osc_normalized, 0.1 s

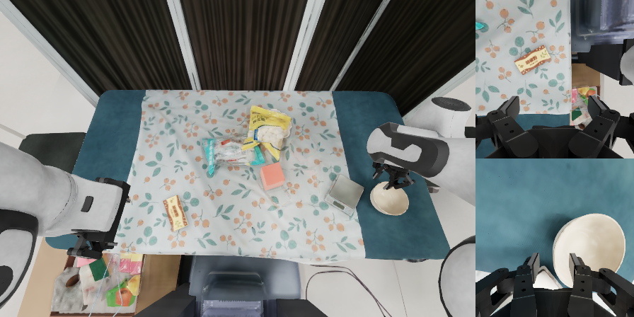R 505 -515 75, -25 -9 -97, -89 -37 26, 38. L 325 247 306, -4 2 -100, -100 4 4, 85. Camera 282 -25 761, 40 3 -92, 2 -100 -2

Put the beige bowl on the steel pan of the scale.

[-0.007, -0.002, -0.029, 0.000, 0.000, 0.000, 0.19, 0.000, 0.000, 0.000, 0.000, 0.000, 0.000, -1.00]
